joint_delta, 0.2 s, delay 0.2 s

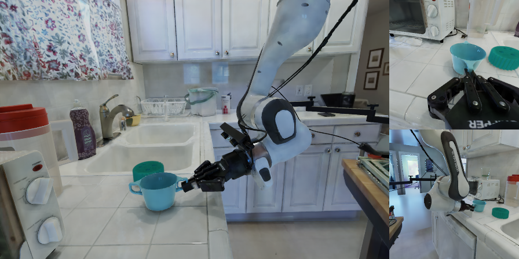R joints -2 33 11 -134 156 123 -1, 599 182 43, 82 48 -31, 51 -86 0, 8. Camera 425 588 305, 33 -91 -25, -94 -33 -4

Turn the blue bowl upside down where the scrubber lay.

R500500500500501500500495
